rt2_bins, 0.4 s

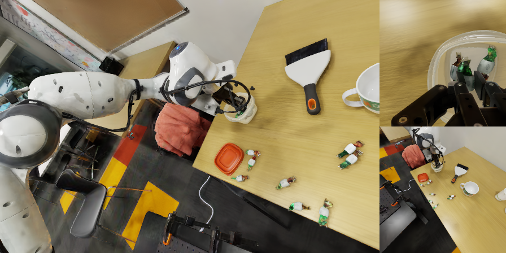R 647 -86 56, 0 0 -100, 45 89 0, 18. Camera 239 -514 631, 37 72 -59, 26 -69 -67

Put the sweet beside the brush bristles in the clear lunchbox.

0 128 128 127 128 128 128 254
